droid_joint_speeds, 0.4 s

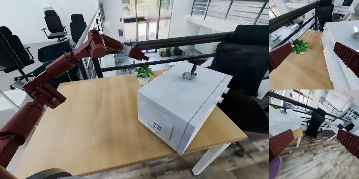R joints 105 15 -1 -115 113 113 17, 223 -477 626, 91 1 -40, 20 -89 41, 92. L joints 4 54 -31 -97 -57 65 -29, 712 250 360, 74 -40 -54, -48 -88 -1, 92. Base. Head 23 40. Camera 97 21 646, 70 32 -64, 39 -92 -4

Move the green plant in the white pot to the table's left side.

[0.00, 0.00, 0.00, 0.00, 0.00, 0.00, 0.00, 0.00, 0.44, -0.39, -0.14, 0.12, -0.06, -0.59, 0.41, 0.00, 0.000, 0.000, 0.000, 0.00, 0.00]
